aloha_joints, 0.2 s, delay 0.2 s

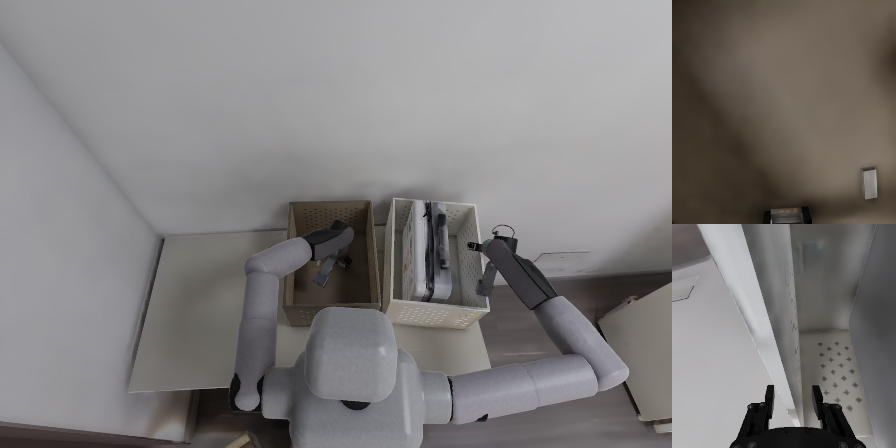R joints 121 78 -127 -100 -50 -41 42, 501 -420 220, 55 -11 -83, 20 98 0, 39. L joints -86 4 125 -49 46 -52 -20, 527 41 20, 13 -6 -99, 44 90 0, 30. Camera -115 29 1286, 54 3 -84, 4 -100 -1
[-1.508, 0.070, 2.185, -0.858, 0.798, -0.903, -0.353, 0.43, 2.117, 1.354, -2.224, -1.740, -0.876, -0.707, 0.741, 0.55]

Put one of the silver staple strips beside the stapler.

[-1.610, 0.122, 2.162, -0.963, 0.713, -0.939, -0.430, 0.00, 2.117, 1.354, -2.224, -1.740, -0.876, -0.707, 0.741, 0.57]
